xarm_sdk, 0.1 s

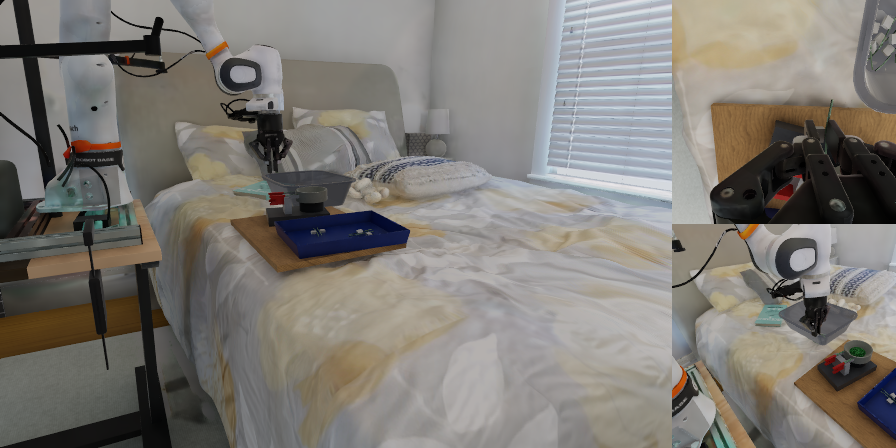R 466 3 168, 3 1 -100, 99 12 3, 16. Camera 164 -1309 344, 35 90 -25, 93 -36 0
arm.set_servo_cartesian([466.4, 2.6, 167.5, 178.4, -0.5, 96.9])
arm.set_gripper_position(154)

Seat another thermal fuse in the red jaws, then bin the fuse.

arm.set_servo_cartesian([503.4, 37.0, 160.5, 179.1, -0.7, 103.3])
arm.set_gripper_position(0)
